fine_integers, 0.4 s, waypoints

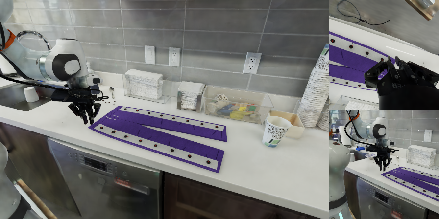R 378 165 61, 0 -1 -100, -49 87 -1, 24. Camera 28 -467 481, 74 47 -49, 55 -84 1
37839,16493,6135,8022,-30349,197,2400

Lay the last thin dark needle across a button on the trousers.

34074,33671,4342,14308,-27925,51,2357
